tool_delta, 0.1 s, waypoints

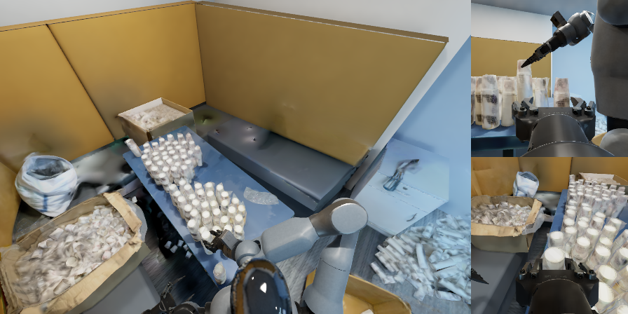R -133 926 359, -62 63 47, 59 -1 80, 44. L -200 1016 179, 78 -10 61, 62 0 -79, 82. Camera 1143, 0 73 68, 100 0 0

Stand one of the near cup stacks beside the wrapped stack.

R511500495501500500479 L500501500500501500499
